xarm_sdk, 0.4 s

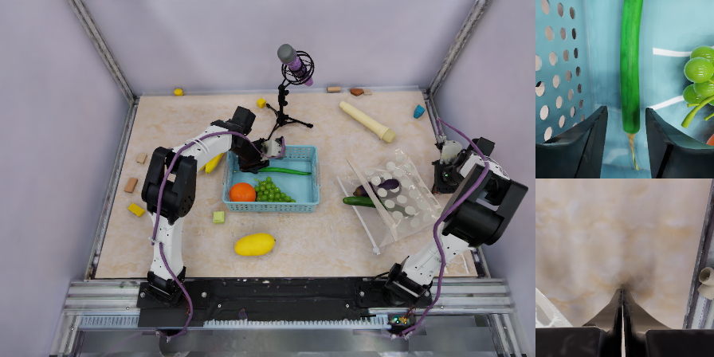R 317 -495 18, 41 2 -91, 1 -100 -1, 0. L 405 78 37, 9 -50 -86, -99 2 -12, 36. Camera -159 13 964, 48 3 -87, 0 -100 -3
right.set_servo_cartesian([316.8, -494.5, 17.7, -179.3, -24.0, 0.4])
right.set_gripper_position(0)
left.set_servo_cartesian([404.9, 78.3, 36.6, -172.4, -29.5, -94.9])
left.set_gripper_position(353)

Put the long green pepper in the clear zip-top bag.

right.set_servo_cartesian([316.6, -494.6, 17.7, -179.3, -24.0, 0.3])
left.set_servo_cartesian([401.0, 81.0, 29.8, -173.1, -29.3, -94.5])
left.set_gripper_position(352)
